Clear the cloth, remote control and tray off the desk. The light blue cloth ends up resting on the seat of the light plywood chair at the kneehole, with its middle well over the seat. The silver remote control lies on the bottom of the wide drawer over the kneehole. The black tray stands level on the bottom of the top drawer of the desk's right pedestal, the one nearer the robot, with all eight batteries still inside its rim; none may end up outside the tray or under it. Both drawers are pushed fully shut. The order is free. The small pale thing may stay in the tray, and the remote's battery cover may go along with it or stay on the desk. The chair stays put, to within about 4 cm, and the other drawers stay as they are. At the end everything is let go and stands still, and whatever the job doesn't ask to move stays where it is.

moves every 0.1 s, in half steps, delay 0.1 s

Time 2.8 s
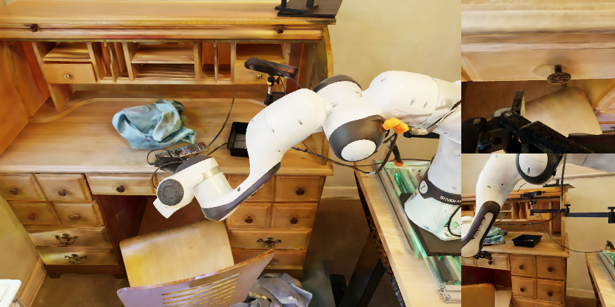C540 R462712453502571571600500497088e562602402

hold
hold
R499516517500500500466
R501536534500500500466
R499546540498500501469
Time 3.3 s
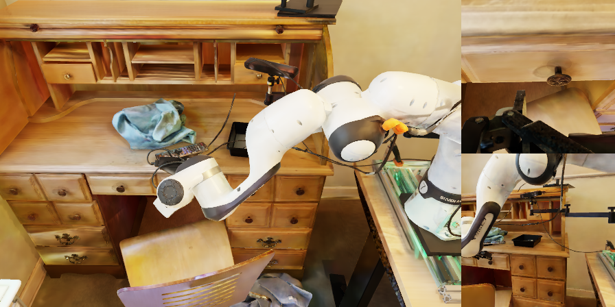C540 R462713455502570571600500497081e562604402

R496538531498500501479
R496522520500500500488
R498512507
R499512509
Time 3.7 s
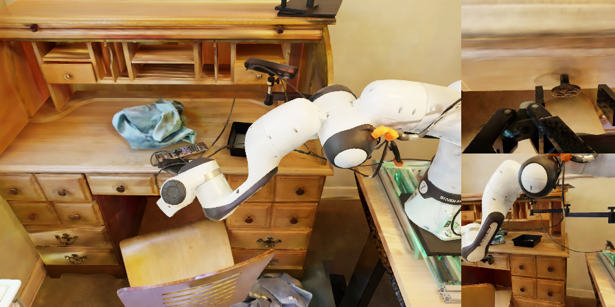C540 R462721461502571571600500497054e562611406

R497510511
R499514515
R500514513
R497510509
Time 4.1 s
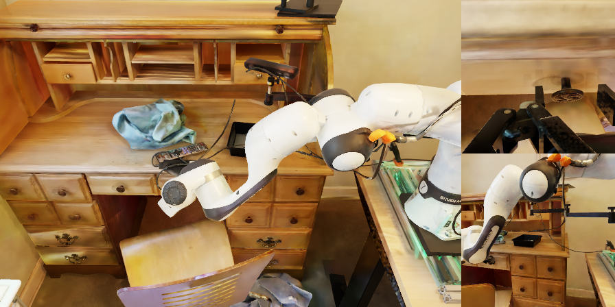C540 R463723463502571571600499497054e562614407

R498510507
R499512509
R498508507
R497502503500500500460
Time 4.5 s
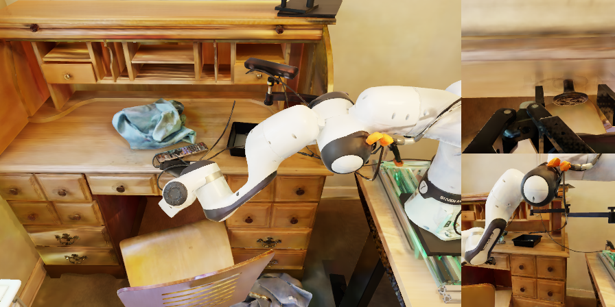C540 R463725465502571571600500497054e563617408

R498498501500500500460
R500500500500500500460
R500500500500500500460
R500500500500500500467
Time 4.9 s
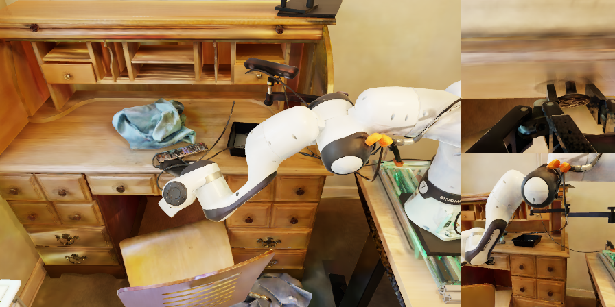C540 R462725465502571571600500497033e563618409

R500500500500500500467
R500500500500500500467
R500500475
R499500452
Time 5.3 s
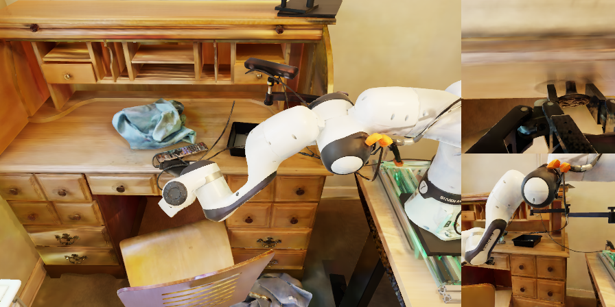C540 R462725465502571571600500498033e563617408

R499500427494500500490
R499500420485500501490
R499502429481500500490
R500500437484500501490
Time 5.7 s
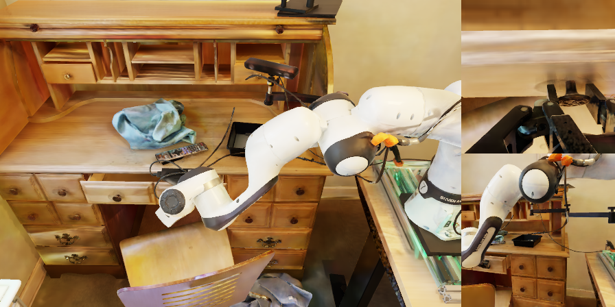C540 R462726451502574567600500497033e562615404

R499500433484500501490
R498500425481500500490
R498500425483500499490
R499500429484500501490
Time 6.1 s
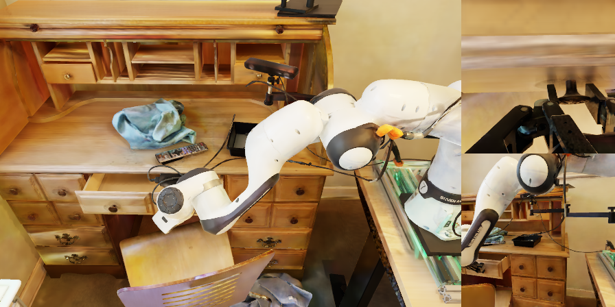C540 R462726438502582558600500497033e562610402

R499498427484500501490
R498498425481500500490
R499498433483500499490
R499498446487500500490
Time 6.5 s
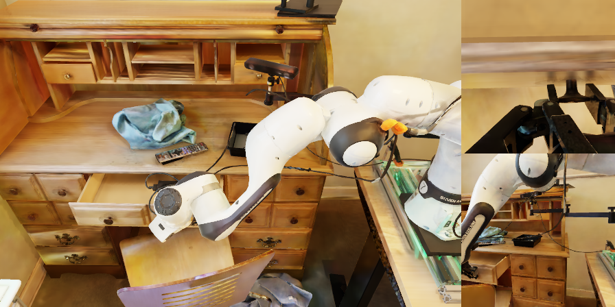C540 R461726424501588548600500497033e562607401

R498498456490500501490
R499498473494500500490
R500498475494500500490
R500498475494498500490
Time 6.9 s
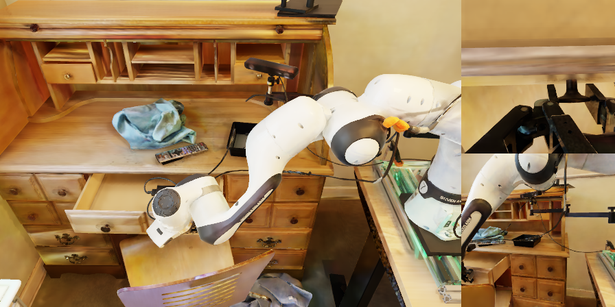C540 R461726418501590543600500497033e562606400

R499498471492498501490
R499498473494500500490
R499498479
R499498479496500499490
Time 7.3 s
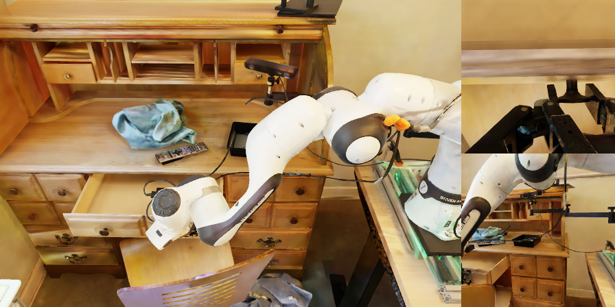C540 R461726414501592540600500497033e562605399

R499498477
R499498479494500500490
R500498487496500499520
R499498492498500501520
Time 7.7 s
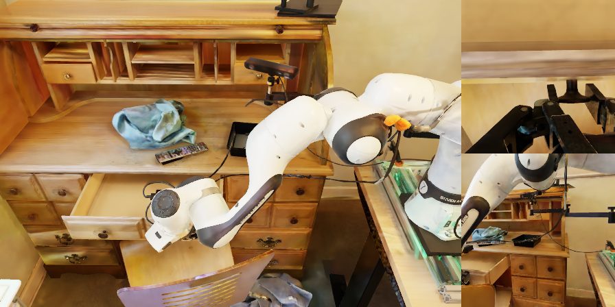C540 R461726411501592538600500497033e562605399

R500498494498500501520
R499496496498500501514
R500498500498500501505
hold
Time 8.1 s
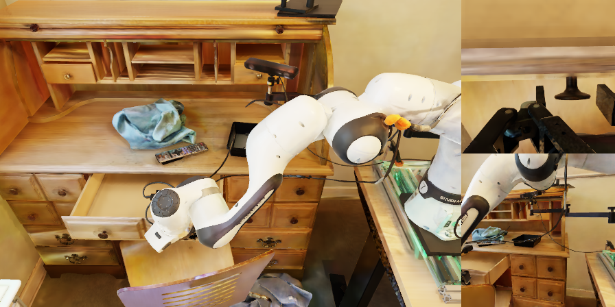C540 R461726410501593538600500497053e562605399

hold
hold
hold
hold
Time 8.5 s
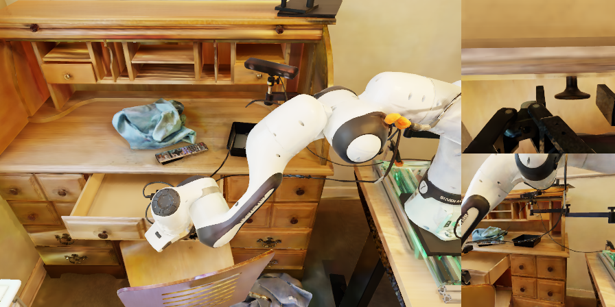C540 R461726410501593537600500497053e562604399

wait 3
R500454494499508503500
R500410487496516506500
R503380489492520507500
R508390497490522508500
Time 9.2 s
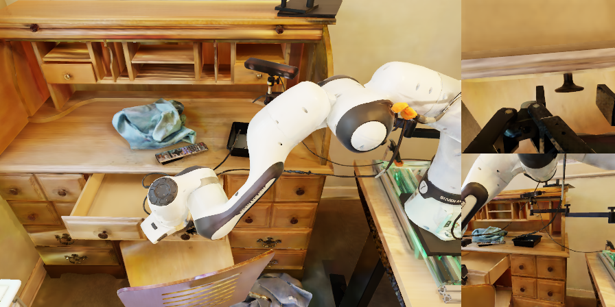C540 R460714409500594535599504490053e563595400

R507408515490524508500
R505406521490524508500
R503404535491526509500
R504408543489528510500
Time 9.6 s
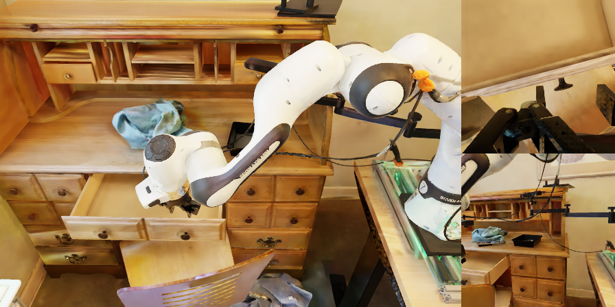C540 R460692412500596529595509471053e567577404

R504436556489526510525
R500456563491524509525
R499480561492520507523
R496488558492518507514
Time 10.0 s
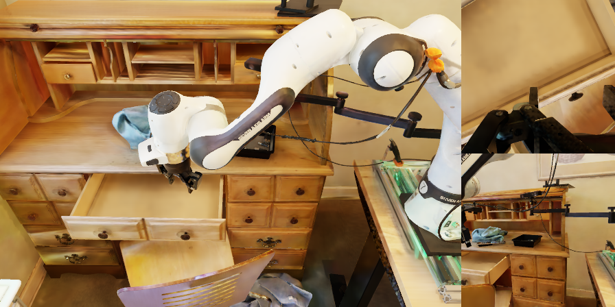C540 R461678425498597523587513453068e572568410

R495496561492516507505
R496500563494516506500
R496504563494516506500
R492502559494516506500
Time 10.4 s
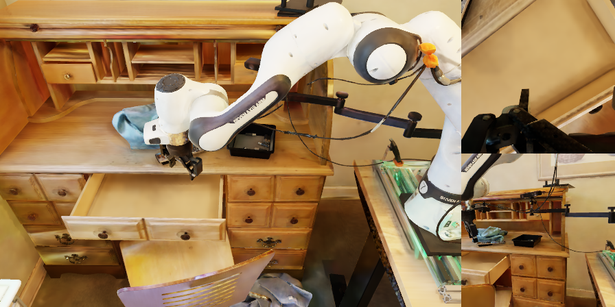C540 R460677438496598518580514442078e573567417

R491502562494516506500
R492502564494516506500
R494504563494516506500
R493504561494516506500
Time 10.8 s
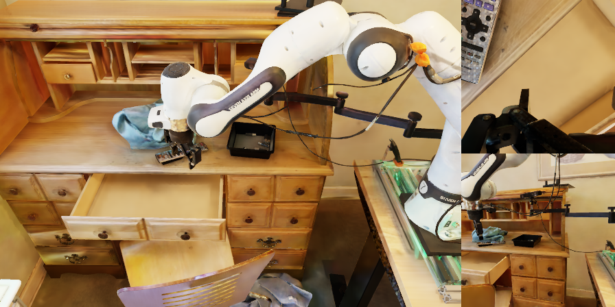C540 R459677452493599515571515432078e573569422

R491502562494516508500
R491502562494516508500
R494502563494516506500
R492502564494516506500
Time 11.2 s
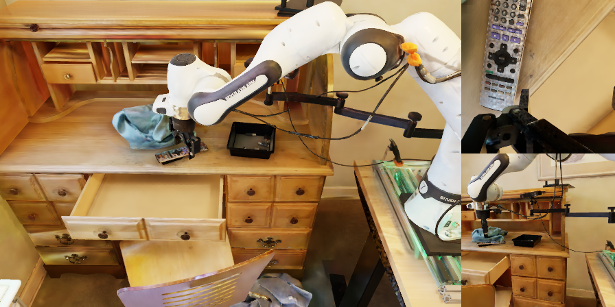C540 R459678465489599512562516423078e573572428

R492502558494514506500
R494502546495512504500
R493502536495508504500
R493500517
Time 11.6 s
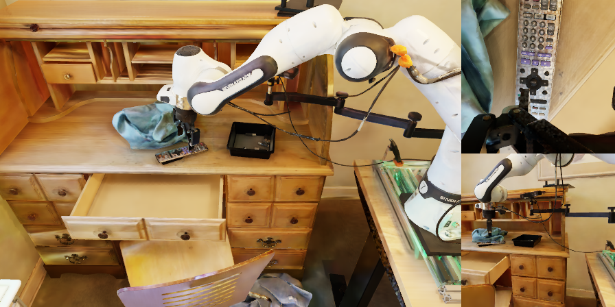C540 R458678477487599509553515416078e573575433

R494502515497504503500
R497500516498506501500
R497500522499506503500
R497502518
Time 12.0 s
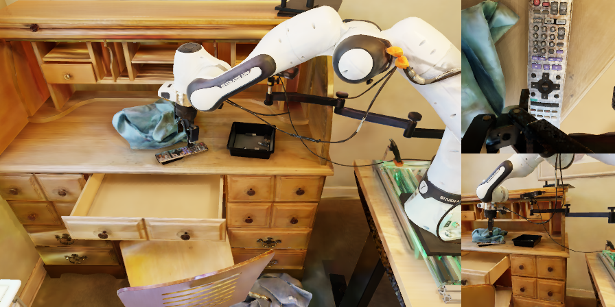C540 R458678481486599509549515414078e573577435

R496502512499502503500
R496502512496504501500
R495502516
R496502514498502501500
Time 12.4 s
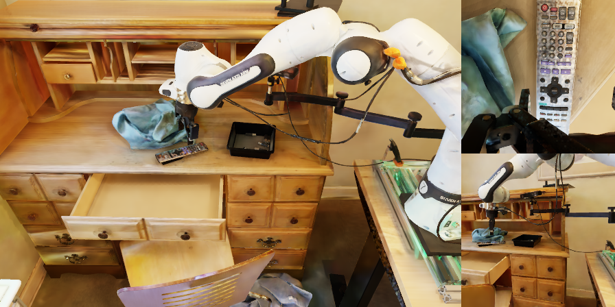C540 R457678484485599508547514413078e573579436

R495500504
hold
hold
hold
R496522499
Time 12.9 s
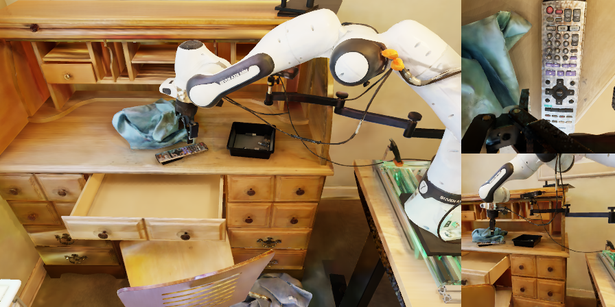C540 R457678485485599508546514412078e573581437

R492546501
R488560502
R485554505
R487546506
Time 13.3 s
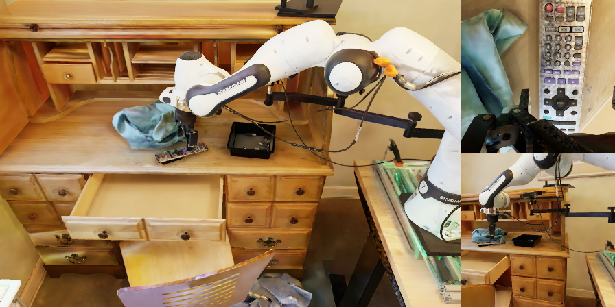C540 R456687485485599507546513412078e571587437

R489546506
R495530504
R494520502
R494516502
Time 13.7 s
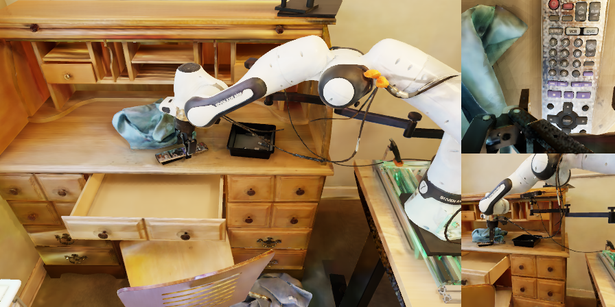C540 R454695485484599507546514412078e570596438

R497518503500502500460
R497510503500502500460
R499496503500500500460
R500494500500500500460
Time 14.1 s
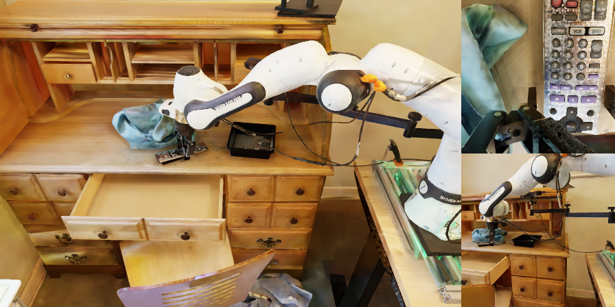C540 R454698486484599507546514412061e569599438

R502500499500500500460
R502500499500500500460
R502500499500500500460
R500500500500500500460
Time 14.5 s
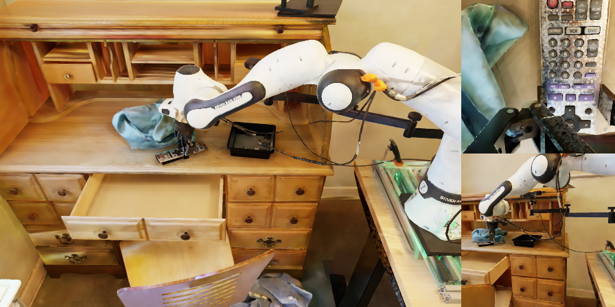C540 R454697486484599507546514412051e569599438

hold
hold
hold
hold
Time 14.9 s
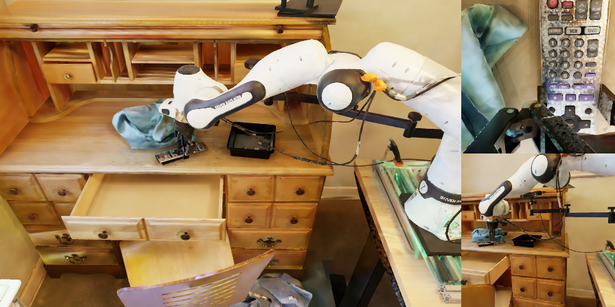C540 R454697486484599507546514412051e569598437

R501494489
R499486479
R499480471
R499478473
R502490487
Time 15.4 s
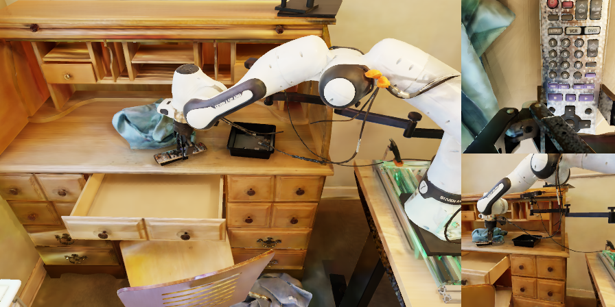C540 R453695481485599507546513412051e569594436

R501498497
hold
hold
R497498499
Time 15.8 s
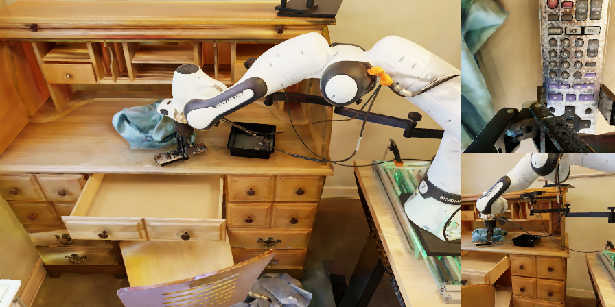C540 R454694480485599507546513412051e569592435

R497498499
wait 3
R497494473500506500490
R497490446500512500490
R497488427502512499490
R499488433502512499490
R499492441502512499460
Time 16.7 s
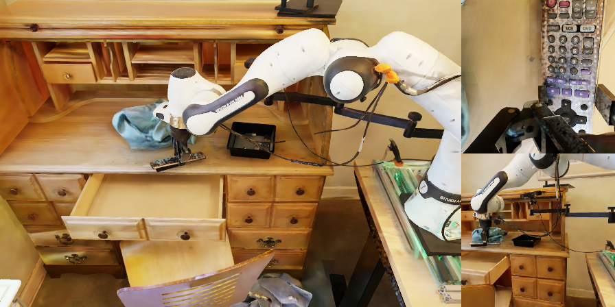C540 R452692469485599508539513409044e569587430

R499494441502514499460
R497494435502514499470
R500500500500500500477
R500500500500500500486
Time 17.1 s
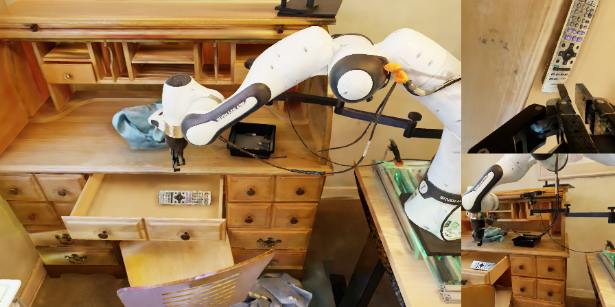C540 R451690456486598510532514406009e568582424

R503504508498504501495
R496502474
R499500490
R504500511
